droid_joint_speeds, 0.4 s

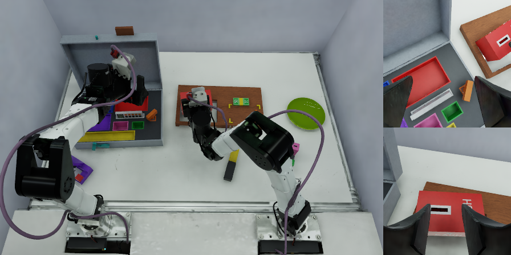R joints 47 124 56 67 39 -3, 436 1 122, 99 14 -3, 14 -99 7, 43. L joints -5 88 55 3 21 7, 431 210 189, 78 -43 -46, -45 -89 7, 88. Camera -166 6 976, 49 0 -87, 1 -100 0

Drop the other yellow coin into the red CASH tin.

[-0.05, -0.40, -0.07, -0.91, -0.40, 0.01, 0.50, 0.00, 0.00, 0.01, -0.01, 0.02, 0.01, 0.00]
